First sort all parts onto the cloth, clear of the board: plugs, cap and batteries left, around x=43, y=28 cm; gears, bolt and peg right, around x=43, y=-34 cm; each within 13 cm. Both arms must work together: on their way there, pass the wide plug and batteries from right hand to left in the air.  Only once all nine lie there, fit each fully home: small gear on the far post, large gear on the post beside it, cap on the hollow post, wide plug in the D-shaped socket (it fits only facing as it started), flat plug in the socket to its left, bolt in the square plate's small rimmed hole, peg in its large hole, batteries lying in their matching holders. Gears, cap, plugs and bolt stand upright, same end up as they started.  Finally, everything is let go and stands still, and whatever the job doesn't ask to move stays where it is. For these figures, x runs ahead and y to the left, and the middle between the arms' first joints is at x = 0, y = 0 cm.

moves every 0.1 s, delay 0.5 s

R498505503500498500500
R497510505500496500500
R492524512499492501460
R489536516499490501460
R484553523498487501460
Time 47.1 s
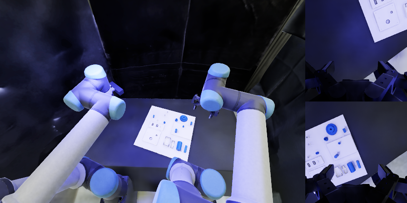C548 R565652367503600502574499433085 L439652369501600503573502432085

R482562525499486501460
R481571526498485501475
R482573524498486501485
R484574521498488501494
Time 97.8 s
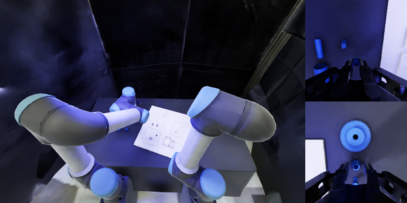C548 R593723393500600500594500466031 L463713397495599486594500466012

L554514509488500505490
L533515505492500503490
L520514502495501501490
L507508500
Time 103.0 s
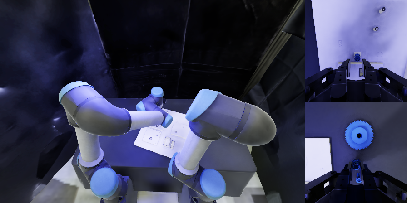C548 R588717395501600502594500466014 L499714400500600500594500466024

R430497532507500497490 L425508478
R430502531507500497490 L434512481
R431504531507500497490 L443514484
R441507527507500498490 L465515490
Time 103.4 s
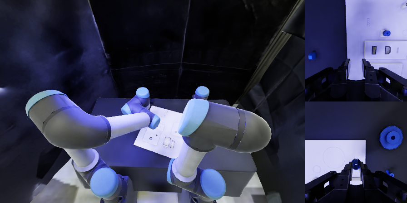C548 R564711404503600509594500466014 L474710392500600500594500465024

R450509524506500498490 L479514493
R469511515504500499490 L493508498
R481510510503500499490 L496504499
R494506505
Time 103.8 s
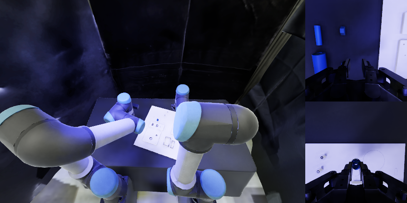C548 R538711414506598517594500466014 L450714385500600500594500466024

R497501503
R500499502 L499501499
R500498502 L499501499
R500498502
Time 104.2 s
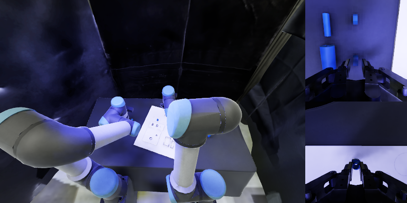C548 R524715420508597523594500466014 L445717383500600501594500466024

R500498502
R500498501
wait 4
R500502500 L499506500
R500505500 L499511500
R500506500 L500515499
R501505500 L500515499
R501504500 L500511500
R501503501 L500506500
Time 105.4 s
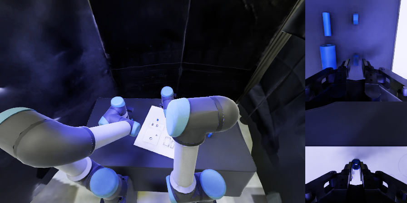C548 R524716421508597524594500466014 L444718383500600500594500466024

R501503501498500500490 L501502500
R501502501497500501490
R502502502492500503490
R502502502488500505490
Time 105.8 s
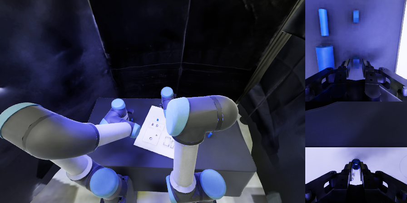C548 R524717421508597524594500466014 L444723383500600500594500466024

R502503502485500505490
R501503501486500505490
R501504501489500504490
R501504501492500503490
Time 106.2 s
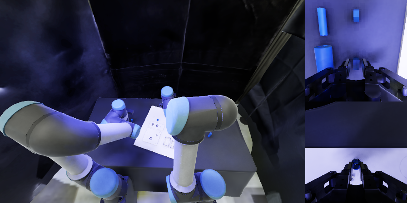C548 R524717422507598521594500466014 L444724383500600500594500466024

R501505500496500501490
R501503500
R501503499
R501503498
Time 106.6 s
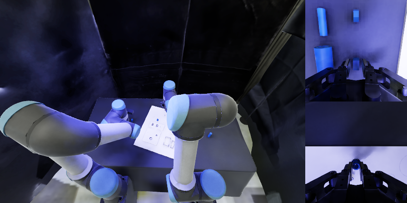C548 R524717423501600504594500466014 L444724383500600500594500466024

R501503498
R501503498
R501503498
R501503498
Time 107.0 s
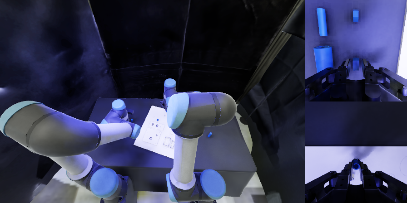C548 R524717423500600501594500466014 L444724383500600500594500466024

R501503498
R501503498
R501503498
R501503498
R501503498
R501503498
R501504498
R501504498
R501504498
R501504498
R501504498
R501504498
R501504498
R501504498
R501504498
R501504498
R501504498
R501504498
R501504498
R501504498
R501501498500500500490
R501498497501500499490
R500497495509500496490
R499496494517500493490
R498496494519500493490
R498496495514500495490
R498498497507500498490
R499498499
hold
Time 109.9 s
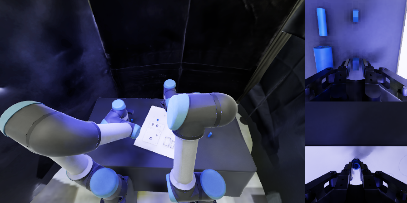C548 R524717422504599511594500466014 L444724383500600500594500466024

hold
hold
R500501499
R500504499
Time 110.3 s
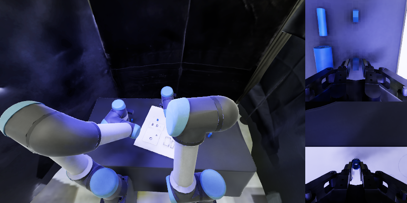C548 R524716421508597523594500466014 L444724383500600500594500466024

R500505499
R500504500
R500503501
R501502502
R501502502499500500490
R501501502497500501490
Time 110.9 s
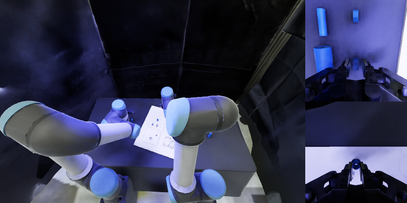C548 R524717421508597524594500466014 L444724383500600500594500466024

R501501502492500503490
R501501503488500505490
R501501504486500505490
R501502503487500505490
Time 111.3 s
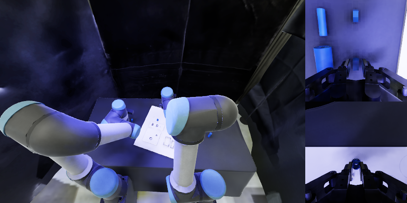C548 R524717421508597524594500466014 L444724383500600500594500466024

R501503502490500504490
R501503501493500503490
R501502501496500501490
R501502501
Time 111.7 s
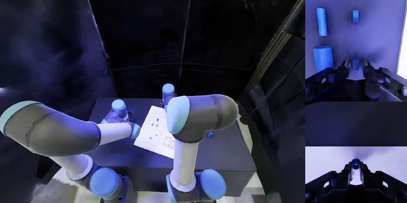C548 R524717422504599511594500466014 L444724383500600500594500466024

R501502501
hold
hold
hold
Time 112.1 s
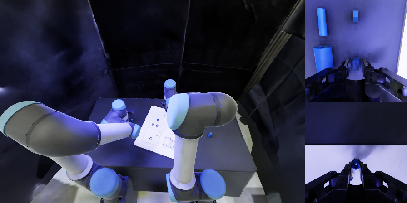C548 R524717422500600501594500466014 L444724383500600500594500466024

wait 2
R500503500 L500499500500500500476
R500506500 L500498500500500500476
R500509501 L500497500500500500476
R500509500 L500497501500500500489
R500506500500500500514 L502491502500500499488
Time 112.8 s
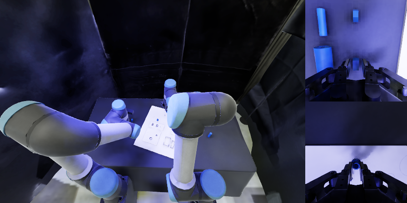C548 R524718422500600500594500466014 L444724383500600500594500466024

R500503500500500500512 L504486502500500499488
R502496499500500500512 L519478504498499497490
R503490499500500500505 L531475506496499496490
R518482496 L553475509494499494490
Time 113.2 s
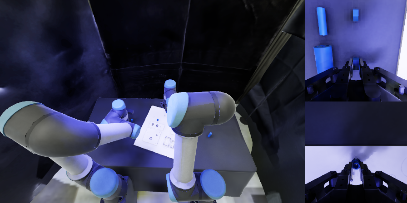C548 R524720422500600500594500466014 L444723383500600500594500466012

R532479493 L564478510494500493490
R554480487501500500521 L574484511493500493490
R564484484501500500521 L575488510493500493490
R573489482500500500520 L575496510492499493490
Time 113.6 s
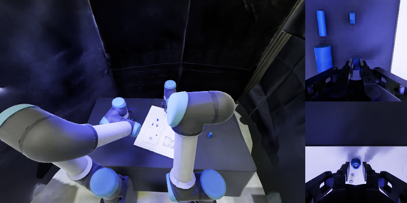C548 R525720422500600500594500466026 L450717383503600497594497466012

R574492483500500500508 L575501510493499492490
R574497483 L563510509493499493490
R574499482 L552515507494500494490
R573503482 L530517505496500496490
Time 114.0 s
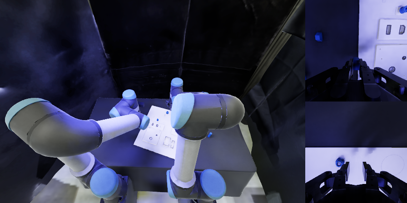C548 R542713419500600501594500466039 L474711387511599488593486467012

R573505483 L516515503
R562508485 L504508502
R553510487 L502503501
R532512491
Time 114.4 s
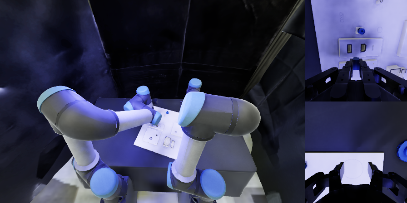C548 R569712414500600500594500466047 L498714390520596480592475470012

R519512495
R505508497
R501504498
R498501498
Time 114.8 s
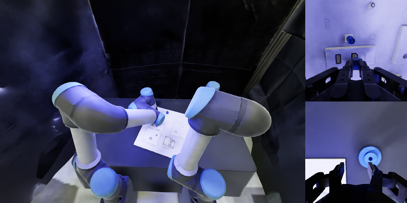C548 R593714408500600501594500466047 L502718391521595478591473470012

R499501499
hold
hold
hold
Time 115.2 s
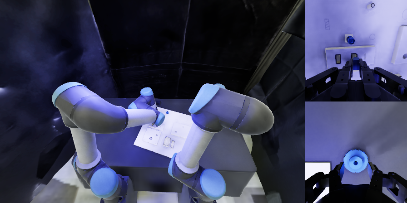C548 R598717407500600501594500466047 L502718391522595478591473470012

hold
R500505500 L500503500
R500510500 L500506501
R500515500 L500506501
R500515500 L499504500
R500511500 L498502501
R500507500 L498502503
R500503500 L497501504
R499503500 L497500504
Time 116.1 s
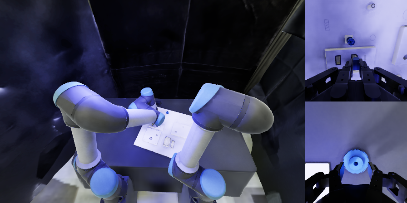C548 R598720407500600501594500466047 L502719391522595478591473470012

R499501500 L499500501504500504490
R500501499 L500500499509501509490
R500501499 L501500498513501512490
L501499498513502511490
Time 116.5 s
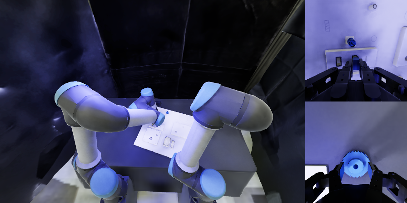C548 R598723407500600501594500466047 L502720392522595478591473470012

L501500498511501509490
L501500498509501508490
L501500498507500506490
L501500498505500504490
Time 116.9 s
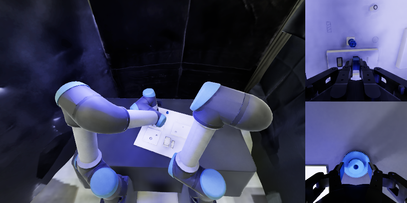C548 R598723407500600501594500466047 L502720392513598486593484467012

hold
hold
hold
hold
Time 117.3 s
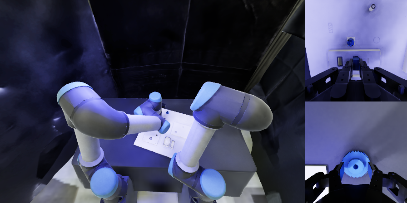C548 R598723407500600501594500466047 L503720391502600498594498465012

hold
hold
hold
R500499500500500500460 L500502500
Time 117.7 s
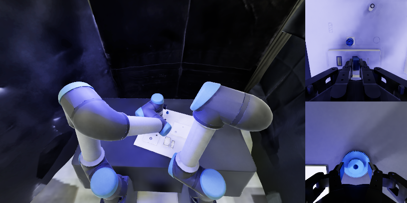C548 R598723407500600501594500466047 L503721391500600500594500466012

R500498500500500500460 L500505500
R500497500500500500460 L500505500500500500514
R500496501500500500469 L499504500500500500512
R499492501500500500469 L499497500500500500512
R498487502500500500469 L499491499
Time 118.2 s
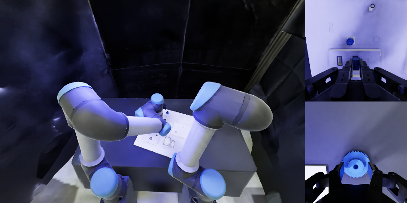C548 R598723407500600501594500466046 L503720391500600500594500466012

R486478503502500499490 L488482503
R475472504503500499490 L479476507
R455470505505500498490 L458477513
R443474505505500498490 L446482517
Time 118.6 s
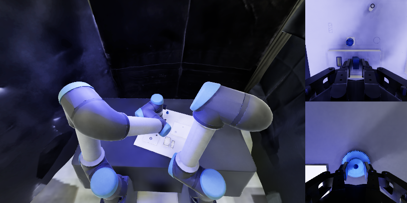C548 R598723407500600500594500466031 L503721391501600501594500466024

R431480505505500498490 L434491520
R429484505505500498490 L432495520
R428489506505500498490 L432502519
R428492506505500498490 L433506519
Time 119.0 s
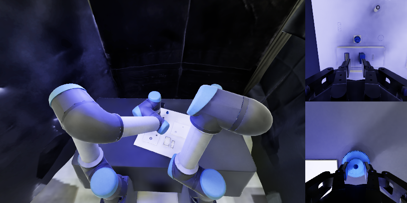C548 R590714408501600503594500466031 L496714393500600500594500465024

R428496506505500498490 L443511516
R428499506505500498490 L453514512
R430504506505500498490 L471515507
R431507506505500498490 L483515504
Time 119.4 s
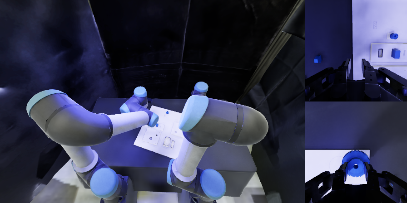C548 R564708410503600509594500466031 L472711400501600501594500465024

R442512506505501498490 L494510501
R453515506505501498490 L497505500
R473515504503500499490 L498502499
R485513502 L498502499
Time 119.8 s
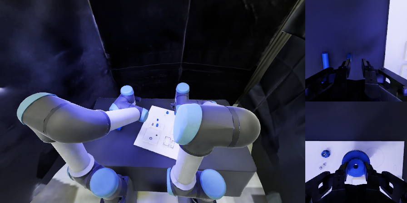C548 R537708411505599515594500466031 L454715405501600501594500465024

R496506502 L499502499
R498503501
hold
hold
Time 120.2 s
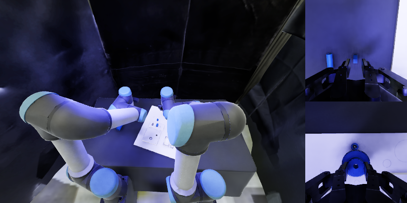C548 R519714412507598520594500465031 L453717405500600501594500465024

hold
R500501501 L499506500499501501500
R501504501 L499511501
R501504501 L499515501
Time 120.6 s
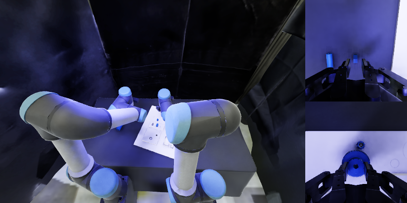C548 R518716413507598520594500466031 L453718405501600501594500465024

R501503501 L500514501
R501502501 L500510500
R501501502 L500506500
R501500502 L500502500
R501500502498500500490
R502500503494500502490
